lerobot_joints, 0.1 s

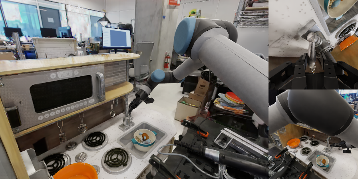R joints -215 -22 59 -87 -45 77, 726 -128 148, 3 84 -54, -79 35 51, 30. Camera 234 393 572, 61 -70 -37, -74 -67 5
{"j1.pos": -214.7, "j2.pos": -22.0, "j3.pos": 59.4, "j4.pos": -87.3, "j5.pos": -45.1, "j6.pos": 77.0, "grip.pos": 35}

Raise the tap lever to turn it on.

{"j1.pos": -214.9, "j2.pos": -22.8, "j3.pos": 60.0, "j4.pos": -87.1, "j5.pos": -45.3, "j6.pos": 72.8, "grip.pos": 35}
